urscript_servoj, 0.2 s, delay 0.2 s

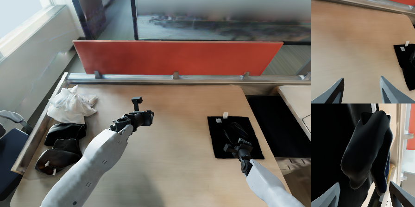R joints 2 -32 20 62 38 -12 -9, 558 -472 68, 85 -22 -48, 44 -21 87, 64. L joints 9 30 -30 -102 64 35 -21, 604 89 323, 69 -43 -59, -24 -90 37, 49. Torso joints -65. Base. Camera 157 59 974, 62 -1 -78, -1 -100 1
servoj([0.0284, -0.5596, 0.3490, 1.0824, 0.6718, -0.2084, -0.1570]) # right
rq_move(74) # right
servoj([0.1543, 0.5239, -0.5272, -1.7808, 1.1175, 0.6024, -0.3643]) # left
rq_move(117) # left
set_torso([-0.065])
set_base([0.000, 0.000, 0.0000])

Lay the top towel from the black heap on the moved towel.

servoj([0.1983, -0.6196, 0.3075, 1.3116, 0.6431, -0.3022, -0.1384]) # right
rq_move(70) # right
rq_move(113) # left
set_base([0.000, 0.000, 0.0001])
